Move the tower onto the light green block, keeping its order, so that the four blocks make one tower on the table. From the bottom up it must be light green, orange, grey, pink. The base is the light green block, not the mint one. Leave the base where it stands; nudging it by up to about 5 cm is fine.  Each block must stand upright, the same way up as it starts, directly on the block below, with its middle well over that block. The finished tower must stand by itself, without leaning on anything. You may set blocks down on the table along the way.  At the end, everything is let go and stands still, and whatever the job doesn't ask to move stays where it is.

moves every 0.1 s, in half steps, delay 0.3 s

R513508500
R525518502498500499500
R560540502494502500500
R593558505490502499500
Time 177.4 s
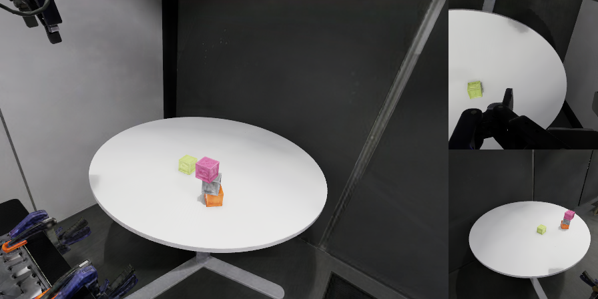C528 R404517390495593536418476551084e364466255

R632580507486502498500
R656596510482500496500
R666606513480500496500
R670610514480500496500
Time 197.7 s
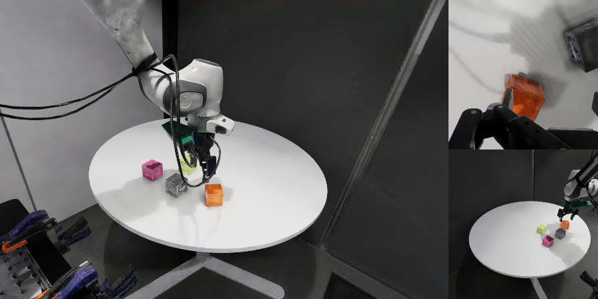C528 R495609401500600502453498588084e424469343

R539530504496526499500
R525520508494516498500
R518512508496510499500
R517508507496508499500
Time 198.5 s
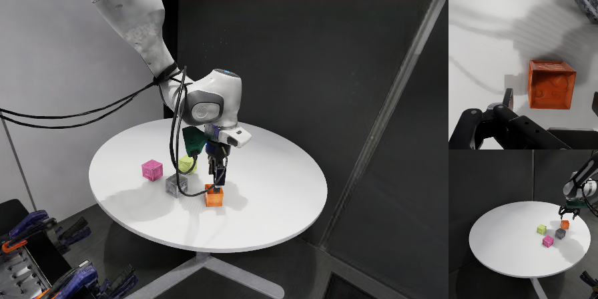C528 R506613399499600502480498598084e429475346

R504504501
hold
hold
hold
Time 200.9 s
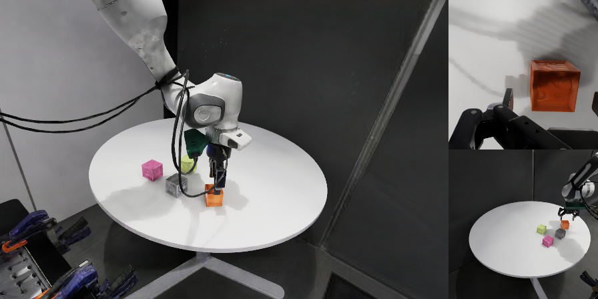C528 R506617399499600499481501598084e430477348

R515534519505504497500
R519520521507504498500
R518514523507504498500
R517516520507504498460
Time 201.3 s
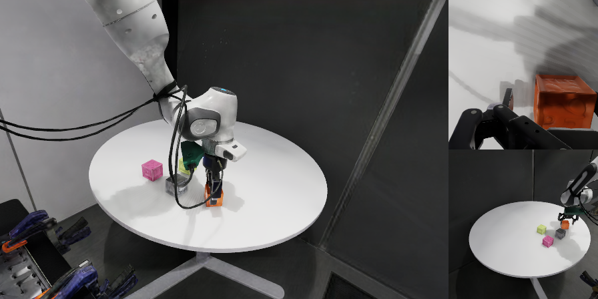C528 R504625397499600497481503598084e431481351

R515518519507504498460
R513518517507504498460
R509516511504502499460
R506510506502502501460
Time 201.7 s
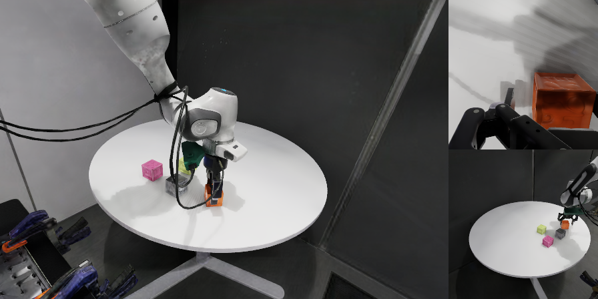C528 R505625398499600498481502598076e432482351

R503504503500500500460
R503490503500500500460
R503476503500498500460
R493440517500492500460
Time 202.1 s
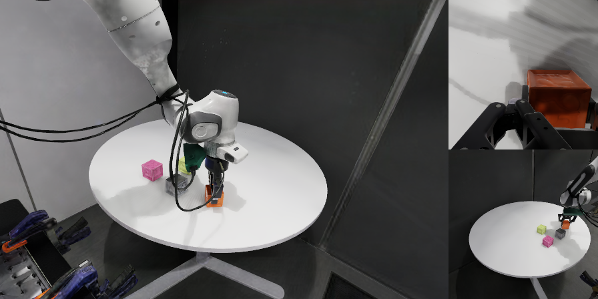C528 R506627400500600500483500599051e433483351

R483406528500484500490
R451384562499462502490
R421372588497440501490
R397386612496424501490
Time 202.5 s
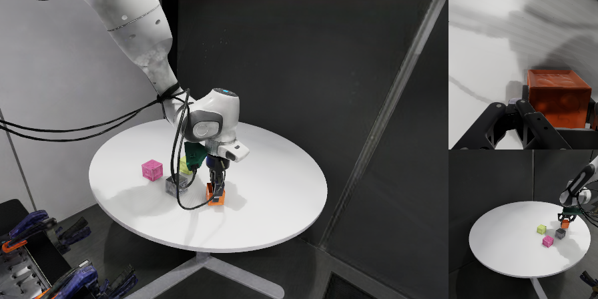C528 R507625402501600501483499598051e432482351

R386404621494416500490
R385432625492410499490
R391454625492408499490
R412490604492418499490
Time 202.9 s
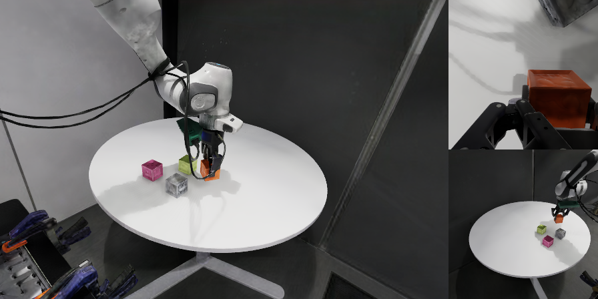C528 R498609418500600503458497591051e427477350

R435522586492430498490
R468548547490452497490
R490558518490470497490
R504542499492482498490
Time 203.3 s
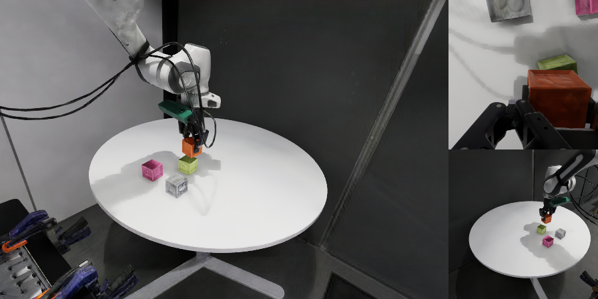C528 R481603439499600504426497567051e422477353

R510520495493488496490
R511500497496490494490
R510492495497490495490
R508490494496492494490
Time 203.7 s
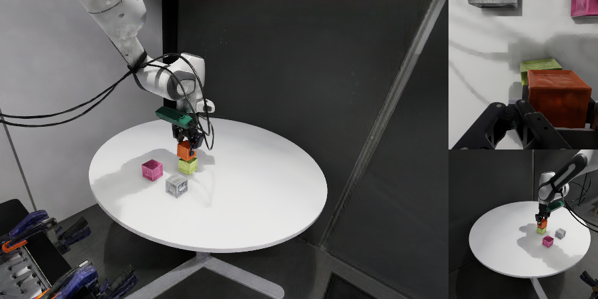C528 R477611443498600502418497557051e423482358

R507492492496492494490
R505494491497494497490
R503494490497496497490
R501494492
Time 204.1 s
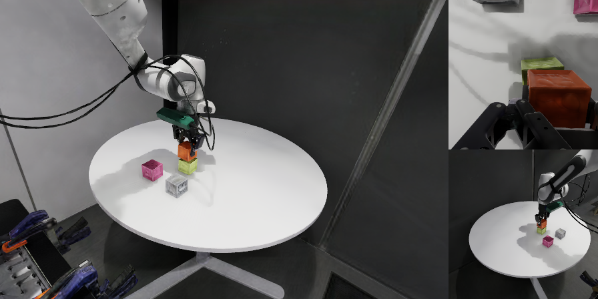C528 R478611444498600501417498556051e423483358

R498494493
R495494496
R493494496
R495496496
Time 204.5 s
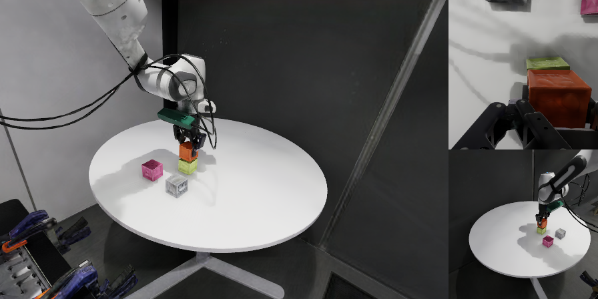C528 R479611443500600501416500554051e423483358

R496496494
R496498494
R497500495
R497500495
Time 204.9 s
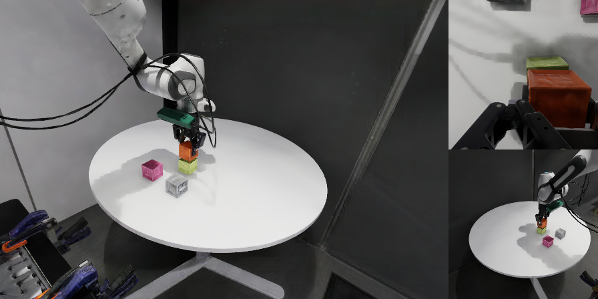C528 R479611443501600500415500553051e422483358

R497502497
R497500497
hold
hold
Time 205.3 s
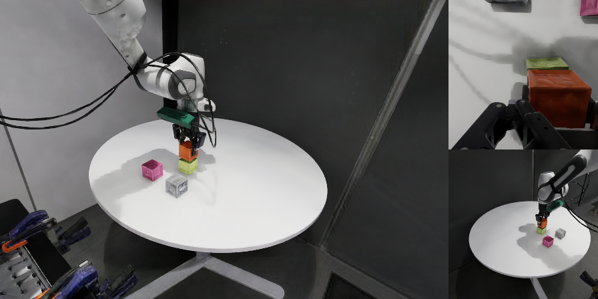C528 R479610443500600500415500553051e422483358

hold
hold
hold
hold
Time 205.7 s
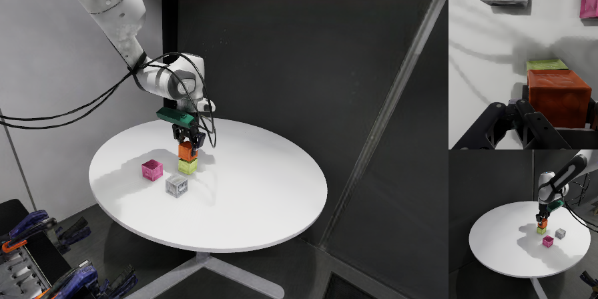C528 R478610442500600500415500553051e422482358

R503512509
R508520515504500499490
R508526515
R508530515
R508528515504500499533
R507526517504500499533
R507520517504500499533
R509518518504500499526
R506500514503500499517
R503486509502500501508
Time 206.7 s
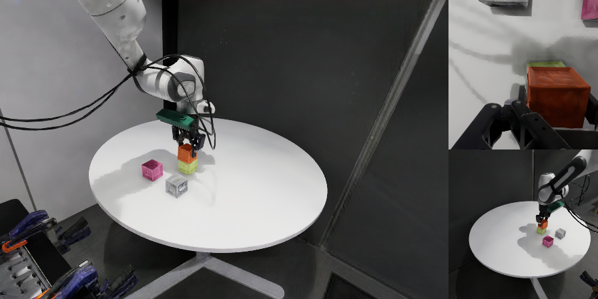C528 R478612442500600499415500553062e422483359

R503448503
R501412498
R494410446
R487424391499498502500
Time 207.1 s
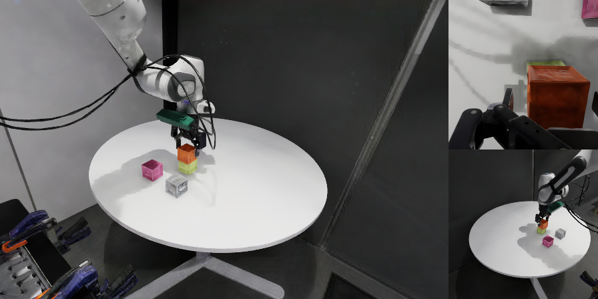C528 R479611442500600500415500553084e422482358

R479476342497496503500
R474520318497494503500
R475556335499492502500
R476572358502492501500
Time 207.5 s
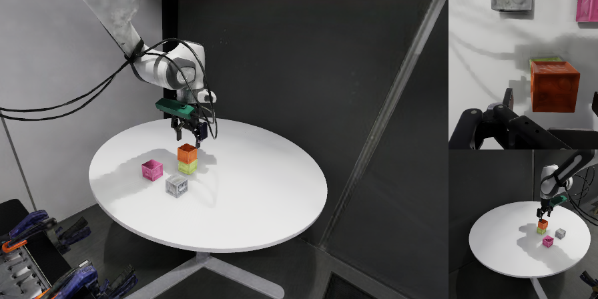C528 R479601437501600500416500554084e420475353

R482566406503492499500
R486552445504494499500
R494526479504496499500
R499508497504496499500
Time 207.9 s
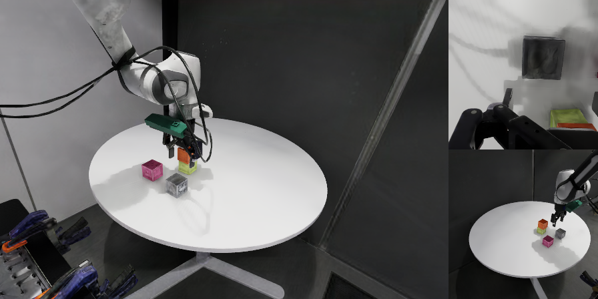C528 R476609414499600498415500553084e419468345

R504500506504496499500
R506498506
R504498506
R504500506
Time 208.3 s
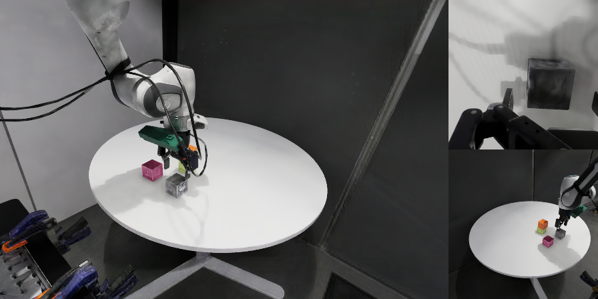C528 R474614408500600498415501553084e420468345

R503500505
hold
hold
hold
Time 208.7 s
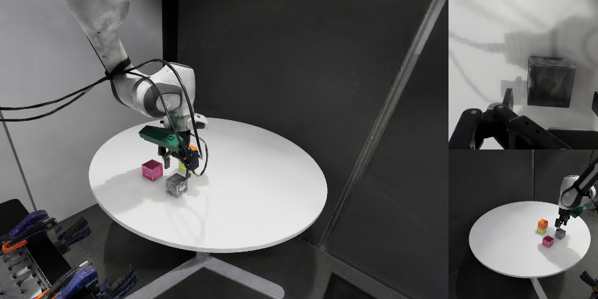C528 R475614409500600499414501551084e420468345

hold
hold
hold
hold
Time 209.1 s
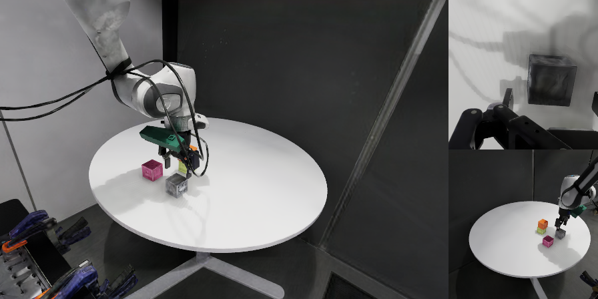C528 R475614409500600500414500551084e420468344

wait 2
R499516496500506500500
R497532495500510500500
R497558495500510500500
R499580497498508499500
R502578501498506499500
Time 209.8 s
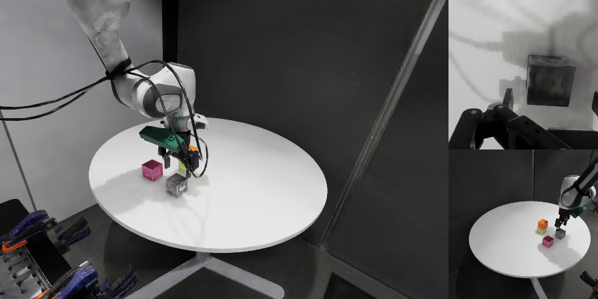C528 R475614409500600500414500552084e421468345

R503568503
R506544508
R508522513
R510508516
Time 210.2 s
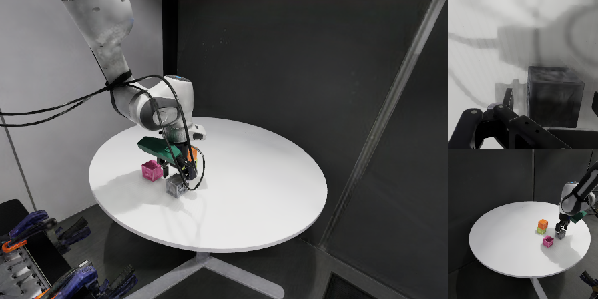C528 R473623407500600500415500553084e422472348

R510504516
R508504513500504500460
R506506513500504500460
R505508510500504500460
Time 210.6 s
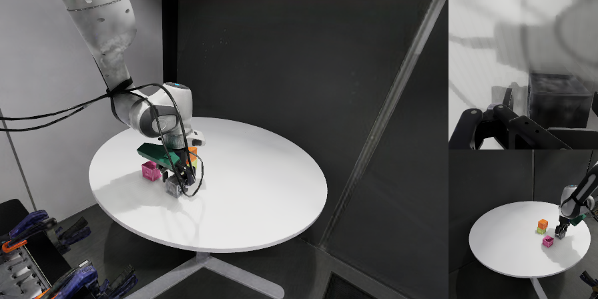C528 R473626407500600500415500553084e424474349

R504508508500504500460
R503506503497502501460
R502504501497502501460
R502490501498500499460
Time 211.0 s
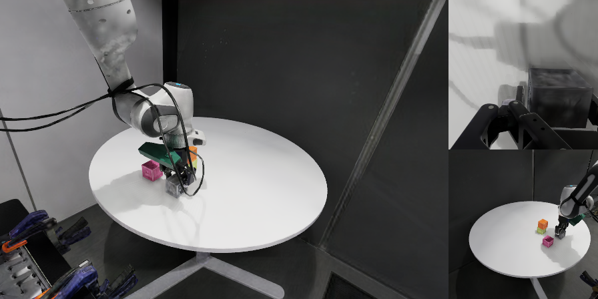C528 R474627408500600500416500554057e424475350

R500476500498500499460
R499438502498500499460
R499402504
R500358521
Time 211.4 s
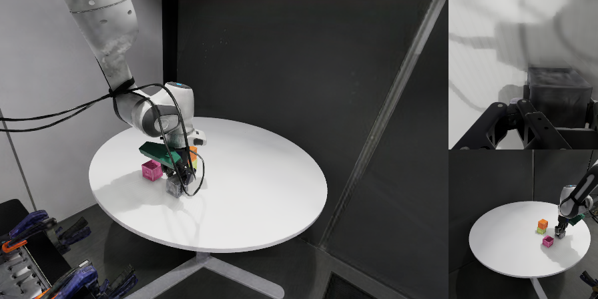C528 R475626409500600501417500555049e424475350

R499326537
R502322566496496499490
R504334587496494499490
R508370612494494498490
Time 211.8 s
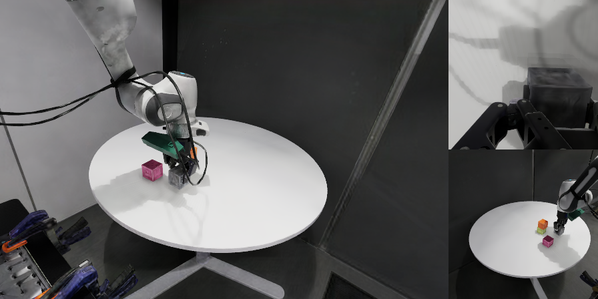C528 R476616413499600502417499556049e422471347

R516406629493494496490
R519468619493496496490
R520522607493496496490
R520556567490496497490
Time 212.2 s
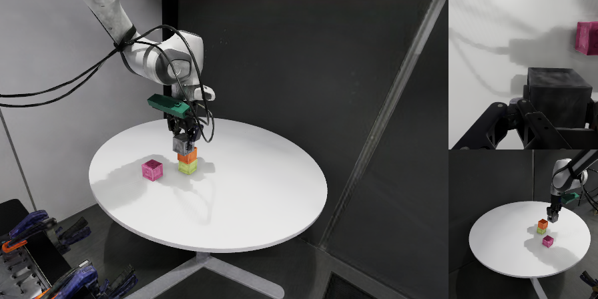C528 R477593428498600503417497555049e418467344

R518568535490498497490
R515544513491498495490
R510516503493498496490
R508494501496498494490
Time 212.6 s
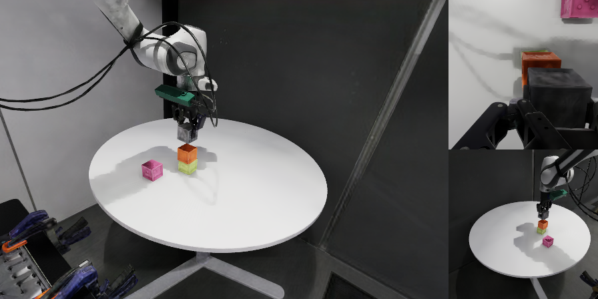C528 R478593443498600503416497554049e419473351

R507484498496498494490
R506484496496498494490
R504486493496498494490
R501490492495498496490
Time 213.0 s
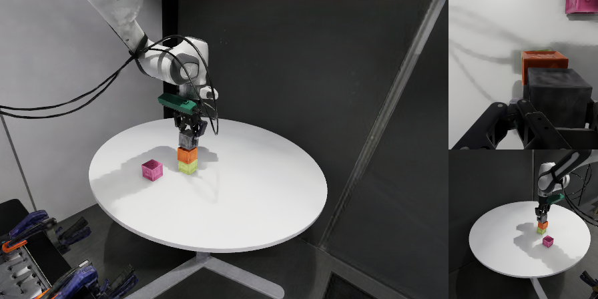C528 R478599445497600502416497554049e422478355

R499492491
R498492493
R500492494
R499494496
